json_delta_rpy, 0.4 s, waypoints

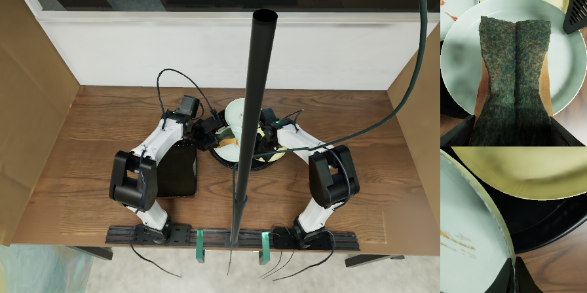R 304 -80 95, 11 33 -94, -64 -70 -32, 3. L 327 72 164, 22 -57 -79, -91 -42 5, 49. Camera -196 32 959, 53 2 -85, 3 -100 0

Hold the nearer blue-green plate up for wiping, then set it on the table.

{"right": {"position": {"x": -6.7, "y": -58.9, "z": 23.6}, "rotation": {"roll": -2.3, "pitch": -3.3, "yaw": -2.3}, "grip": 0.00}, "left": {"position": {"x": 13.3, "y": -36.6, "z": 21.7}, "rotation": {"roll": -2.7, "pitch": -3.3, "yaw": -13.3}, "grip": 0.47}}
